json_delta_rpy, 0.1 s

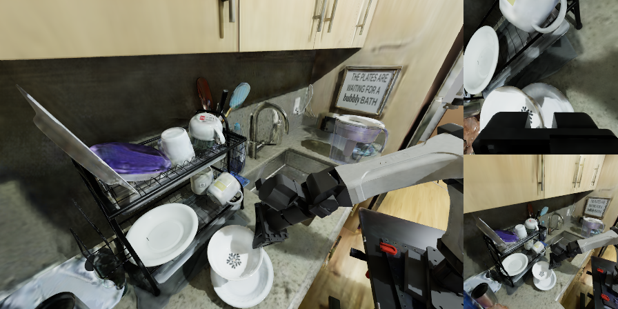R 418 284 265, 58 15 -80, -44 -77 -47, 5. Camera 276 534 730, 57 -64 -51, -75 -66 -2

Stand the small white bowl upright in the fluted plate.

{"arm": {"position": {"x": 0.2, "y": 0.5, "z": -6.5}, "rotation": {"roll": 0.0, "pitch": -0.2, "yaw": -0.1}, "grip": 0.00}}
